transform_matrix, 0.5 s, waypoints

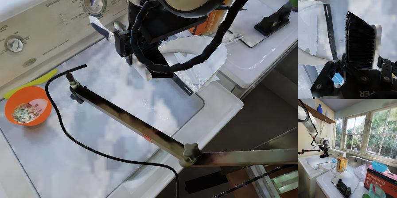R 488 -389 127, 11 5 -99, 95 28 12, 72. Camera 566 -62 533, -13 -44 -89, -96 28 0
matrix: -0.287 0.951 0.111 0.488 0.958 0.283 0.052 -0.389 0.018 0.121 -0.992 0.127; gripper: 0.072

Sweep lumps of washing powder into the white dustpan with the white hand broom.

matrix: -0.281 0.953 0.116 0.488 0.959 0.276 0.057 -0.385 0.022 0.127 -0.992 0.127; gripper: 0.032
